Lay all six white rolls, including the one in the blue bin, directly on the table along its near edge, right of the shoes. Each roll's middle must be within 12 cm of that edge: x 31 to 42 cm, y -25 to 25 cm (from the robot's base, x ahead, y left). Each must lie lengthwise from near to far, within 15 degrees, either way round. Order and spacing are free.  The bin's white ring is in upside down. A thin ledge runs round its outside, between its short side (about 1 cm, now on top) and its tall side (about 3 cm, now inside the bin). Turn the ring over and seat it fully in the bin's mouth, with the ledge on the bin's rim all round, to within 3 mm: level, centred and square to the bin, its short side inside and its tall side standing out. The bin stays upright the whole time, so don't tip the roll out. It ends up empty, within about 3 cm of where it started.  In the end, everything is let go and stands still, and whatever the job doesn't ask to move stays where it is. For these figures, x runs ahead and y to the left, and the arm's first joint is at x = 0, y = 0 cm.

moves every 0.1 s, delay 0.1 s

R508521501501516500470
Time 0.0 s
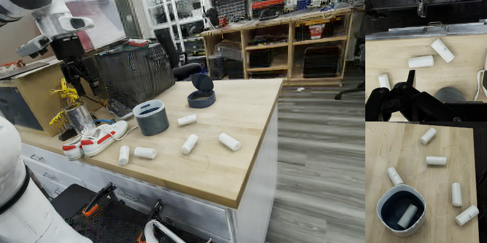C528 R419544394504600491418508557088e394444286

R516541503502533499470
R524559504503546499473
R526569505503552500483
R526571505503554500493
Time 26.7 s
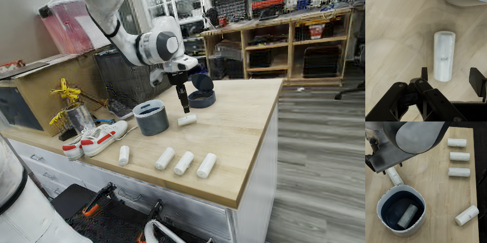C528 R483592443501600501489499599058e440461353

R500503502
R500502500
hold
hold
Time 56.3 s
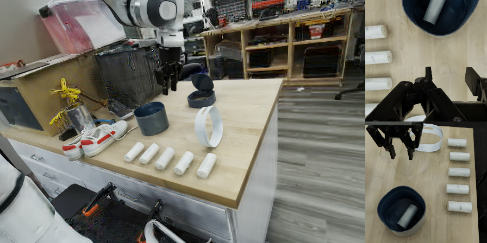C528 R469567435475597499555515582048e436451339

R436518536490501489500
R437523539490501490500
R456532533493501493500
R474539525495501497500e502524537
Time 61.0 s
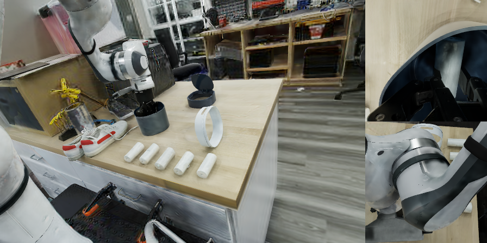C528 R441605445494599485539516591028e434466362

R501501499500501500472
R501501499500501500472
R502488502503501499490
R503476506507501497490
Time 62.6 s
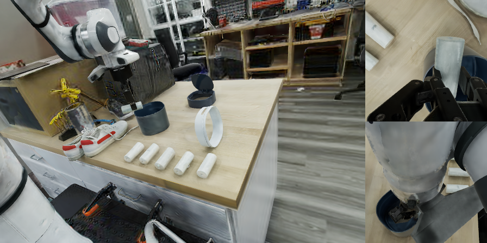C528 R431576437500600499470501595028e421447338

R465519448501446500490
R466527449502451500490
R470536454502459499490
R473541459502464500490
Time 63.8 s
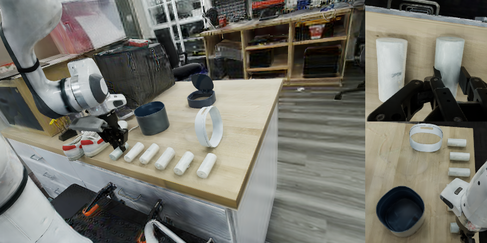C528 R414606412499600500409499540028e423449343

R500501509
R501501508
R501501508
R501501508
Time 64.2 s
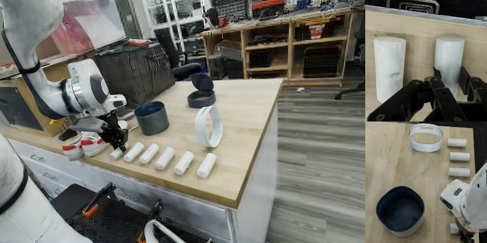C528 R414606412499600500409500540028e423450344

R500500507500501499530
R500500504500501500530
R500500502499501500530
R501499500499500500522
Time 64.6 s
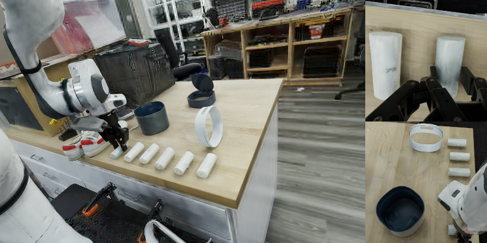C528 R414607414500600501409500542041e423450345

R501498499499500500513
R501497498
R501497497
R501497497
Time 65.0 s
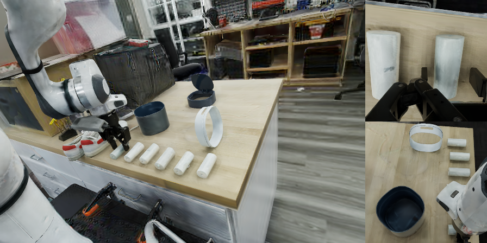C528 R413607415500600501409499542058e423451346

R501497498
R501497499
R501497499
R501497499
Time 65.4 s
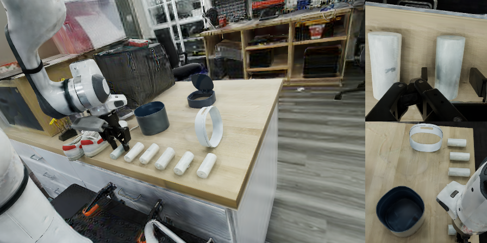C528 R414607414500600500409500542058e423451346

R501497499
R501498499
R501499498
R501500498
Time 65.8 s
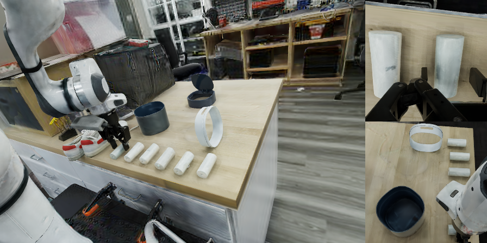C528 R414606414500600500409500542058e423450345

R500501498
R500501498
R499501498
hold
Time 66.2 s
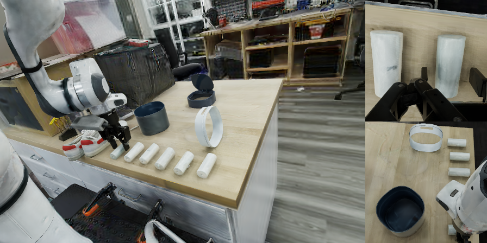C528 R414606414500600499409500542058e423450345

hold
hold
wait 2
R501475501501501499500
R502451501
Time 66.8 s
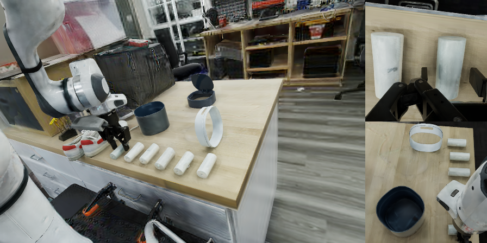C528 R414606414500600499409500542058e422450344

R524441502503511492500
R547441501504520485500
R567454499506530479500
R576467499507536477500
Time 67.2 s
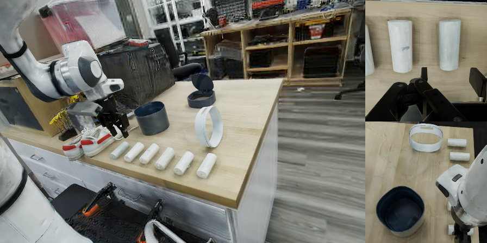C528 R418593416503600502413502549058e417445334

R581476500507540476500
R582481503508542477500
R582484509509543476500
R582486514510543475500
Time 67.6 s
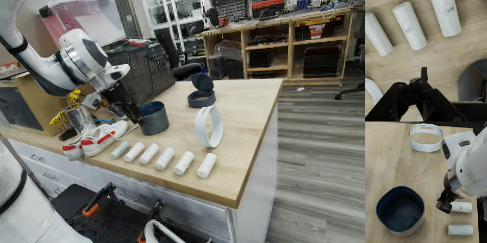C528 R441584414528596502439516577058e414442327

R580492518510544475472
R579500521510544476472
R578509524511544476475
R577516526511543476484
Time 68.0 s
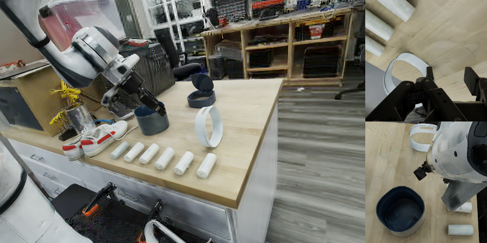C528 R465577414552585492483519597046e419444331

R576522526510542475494
R576526526509541475500
R565533519507531481500
R555539513505520486500
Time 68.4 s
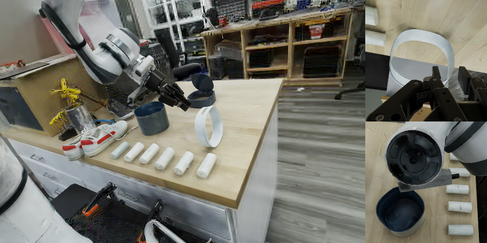C528 R490578417564572471534507594030e430452346

R537532509503511491500
R522522508501505494500
R511511509501502495500
R507505510501501495500
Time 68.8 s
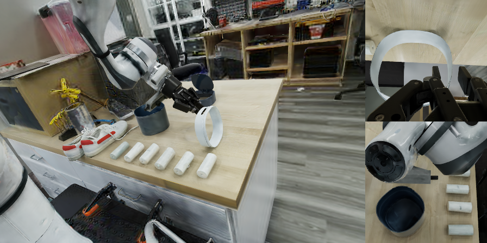C528 R499586417564569465546503589030e437460354

R506504508501500496500
R506505507500500496500
R505507505500500497500
R504507504
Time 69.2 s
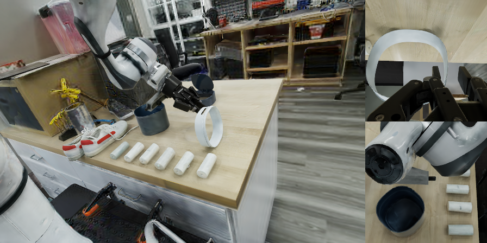C528 R500585419565567465546501589030e437461355

R503505502
R502502501
hold
R500498500
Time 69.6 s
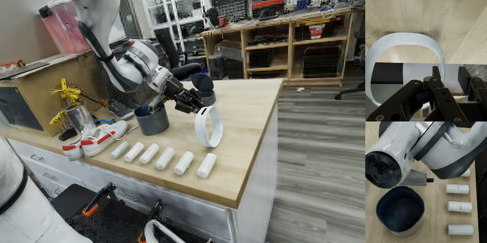C528 R501587420566566465547500588030e438463357

R499498499
R499498499
R499498499
R499498499
R499498499
R499498499
R499498499
R503503496
R508508494
R512512491
R514517490
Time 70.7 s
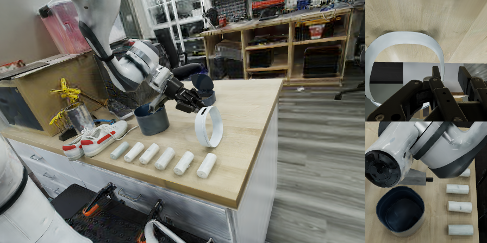C528 R502587419567566465547500588030e438463357

R515522490
R514525492
R513524494
R511522495
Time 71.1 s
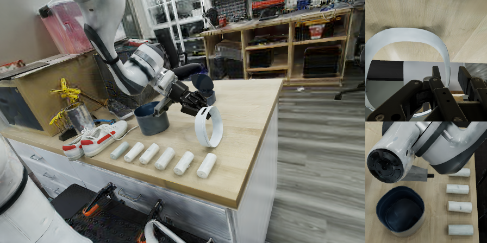C528 R506590416567564463547501588030e439464357

R507518498502499502500
R504514500503499502500
R502511502503500502500
R501510502503500502500
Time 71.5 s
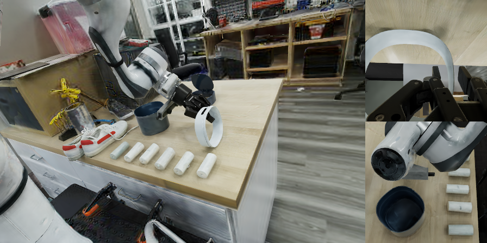C528 R508593414567564463547502588030e441465358

R501510502503500502470
R501510502503500502470
R501509501502500502473
R501506500501500501483
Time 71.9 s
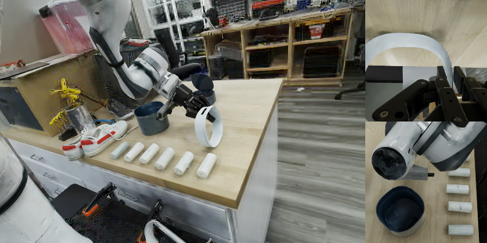C528 R508594415567566464547501588012e441465358

R501503500500500500493
R500501501
hold
hold
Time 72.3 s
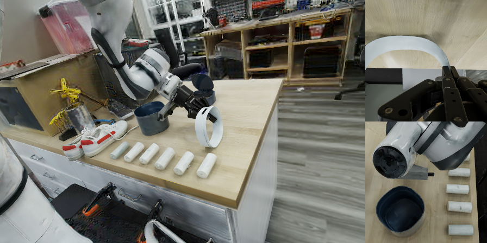C528 R509595415566566465546501589003e441465358

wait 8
R497477502502501501497
R496453503503502503497
R483440511511506511497
R471431515518511520497
R462434520524513527497
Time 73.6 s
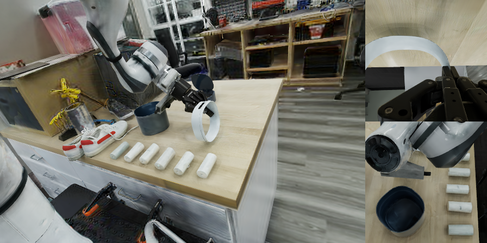C528 R506588419561571466551496586003e440462354

R458441522527513529497
R456451521529513530497
R454459520529513530497
R452466520530514530497
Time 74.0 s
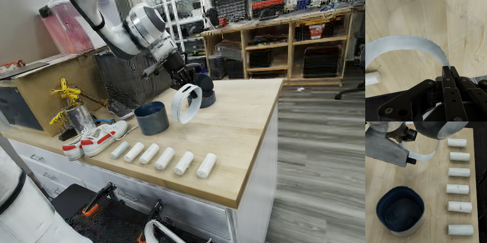C528 R494573429532593483567490573003e436453343

R451470521530514529497
R450476523530514528497
R450480523530515527497
R449487524530515527497
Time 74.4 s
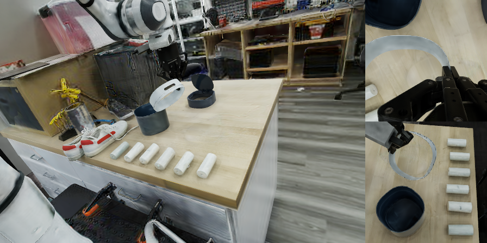C528 R478566441499599512582495557003e434449336

R450492525530516526497
R453499523529515524497
R470500512520511515497
R474505512519511514497
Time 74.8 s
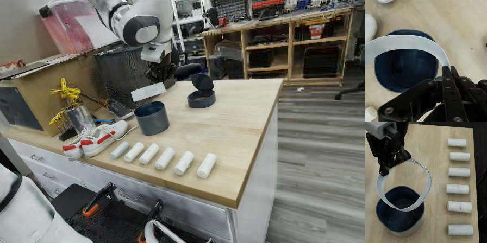C528 R461565452474586543590506542003e433448335

R485503508514508509497
R491513505510506505497
R498522501506504502497
R502519498504502500497
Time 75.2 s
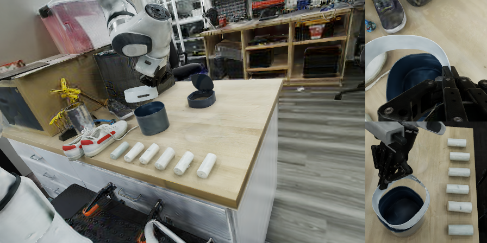C528 R454567456468576556593513536003e435449335

R504513497503501499497
R506504496502500498497
R507498497502500497497
R506495498502501497497
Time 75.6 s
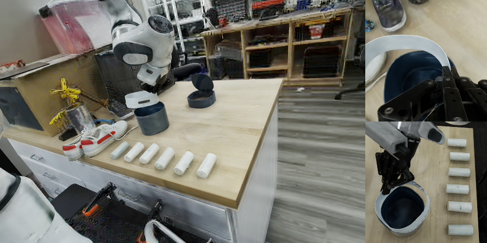C528 R454572455467575557593514535003e439451337

R506495499502500497497
R505495498502500497497
R504496497
R502497497
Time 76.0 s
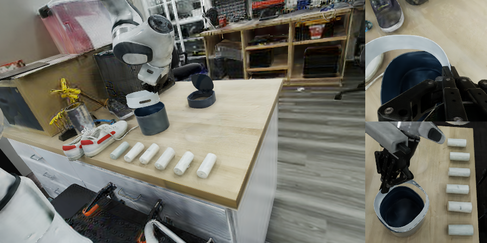C528 R455572456468574559593512535003e439451337

R500498497
R499499496
R498500496
R498501496
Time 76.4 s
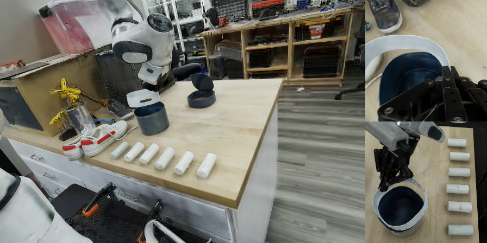C528 R455571456469574559593511535003e438451337

R499502497
R499501499
hold
hold
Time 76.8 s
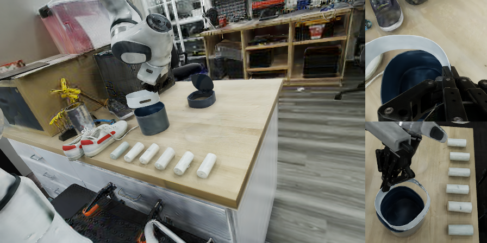C528 R455571455469575559593511535003e438450336

hold
R502512502499501500497
R503523504498501499497
R502527504
R500529505
R499522506
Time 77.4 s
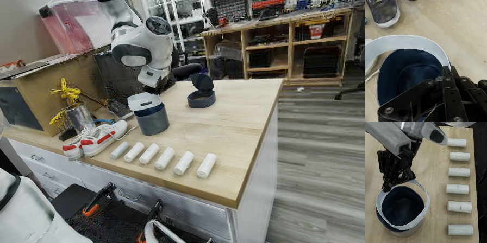C528 R456575454471576558594510534003e439451337

R500515507
R501508508
R501505509
R501504510
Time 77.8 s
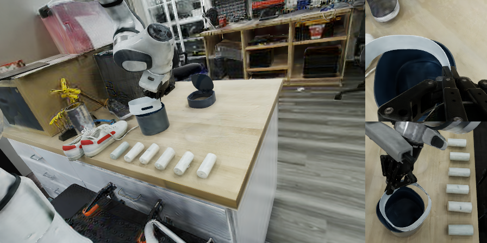C528 R455578453470576558593511534003e442453339

R501504509
R501504508
R502504506
R502504503
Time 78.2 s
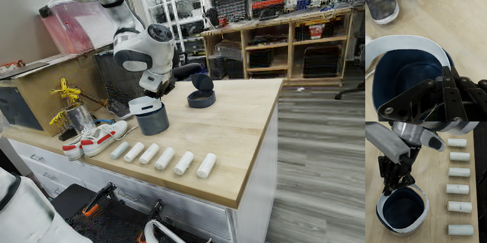C528 R455578455470576558593510534003e442454339

R502502501
hold
hold
hold
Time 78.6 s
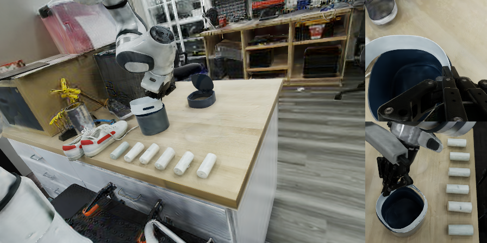C528 R456580456470576558593511534003e443455340

R499499498
R499499498
R499499498
R500499498
R500499498
R499499498
R501499500
R502499503
R504500505
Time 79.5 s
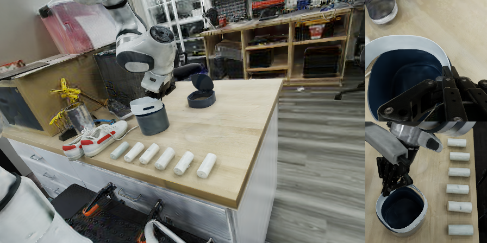C528 R456580456470576558593510535003e443455340

R505499508501501500497
R505500510
R505501511
R504503509503501500497
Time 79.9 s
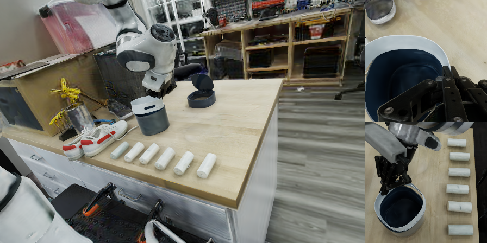C528 R457579457471576558593509535003e443455341

R503504508504501500497
R501504506506501499497
R500504505507501499497
R500504504508501499497
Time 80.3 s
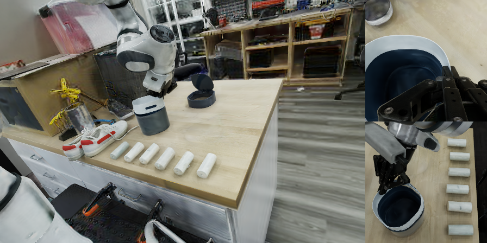C528 R458579458472575560593506535003e444456341

R501504503508501499497
R501503503508501499497
R501503503508501499497
R501501503506501500497
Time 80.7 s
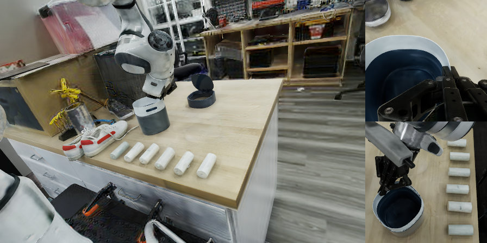C528 R458580458474572565594502535003e447457340

R501500504504500500497
R501500504503500501531
R501500504502501501531
R501500504502501501529
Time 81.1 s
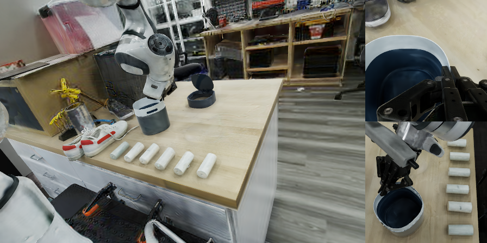C528 R458580458475570567593500536010e449458340

R501500503502501501520
R501500503501501501510
R501500502
hold
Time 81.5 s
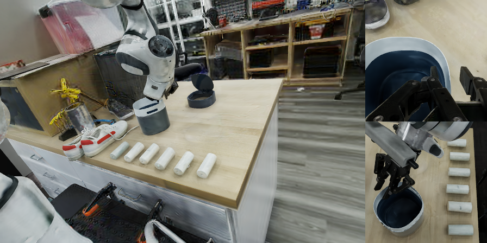C528 R458580459475569568594500535034e451459339

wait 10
R500496495
R500493491
R504480482
R507467473
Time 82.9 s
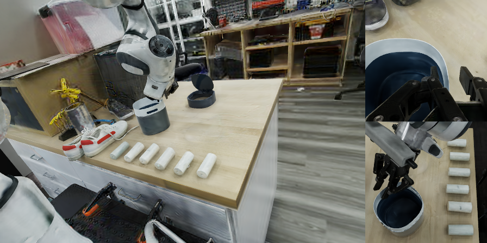C528 R458580459475569568594500535034e450458339

R513454465500500501540
R517447460499499501540
R521445457498499500540
R522446455497499500540
